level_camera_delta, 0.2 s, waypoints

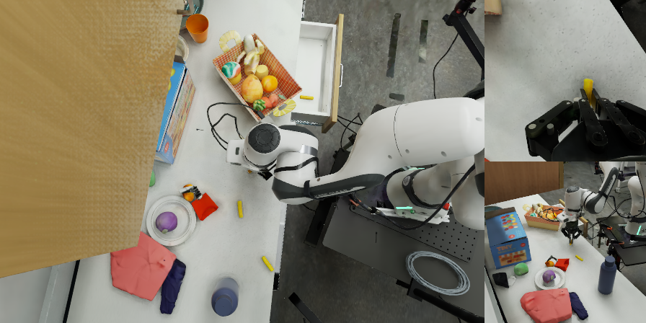R 43 973 179, -1 100 0, 63 1 -77, 12. Camera 995, 0 98 20, 100 0 0

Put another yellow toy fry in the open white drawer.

R513461506500501499488
